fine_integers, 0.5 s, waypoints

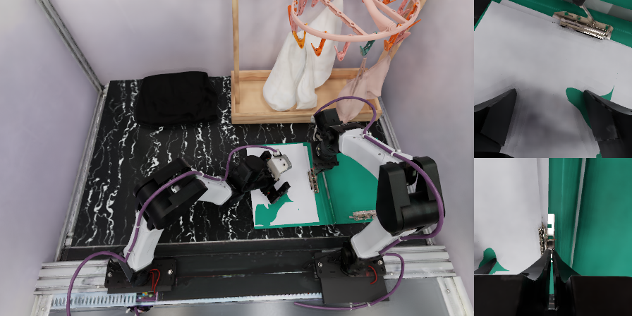R 298 -256 56, 25 1 -97, 1 -100 0, 3. L 282 -130 21, 35 -83 -44, -92 -39 -1, 91. Camera -104 20 899, 48 -1 -88, -4 -100 -1
29846,-25610,5559,-31114,-179,-3924,325,28214,-12978,2112,18860,-12569,11765,9073

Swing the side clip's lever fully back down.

32365,-25476,3238,-31348,-266,-1917,0,27608,-12497,959,19148,-12828,11303,9120
